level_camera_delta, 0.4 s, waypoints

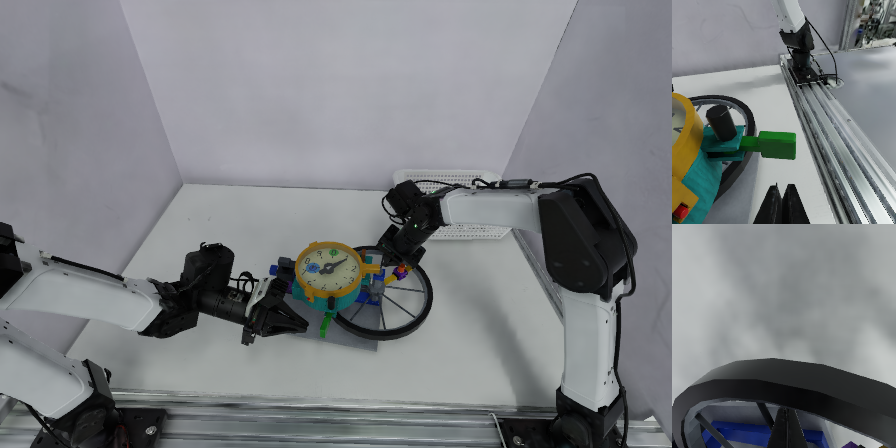R 142 602 542, -30 93 21, 78 36 -50, 0. L -52 518 312, 95 26 -16, -18 7 -98, 0. Camera 666, 2 66 75, 100 -2 0

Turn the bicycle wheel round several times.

R503440473498500500500 L500500499499500500500
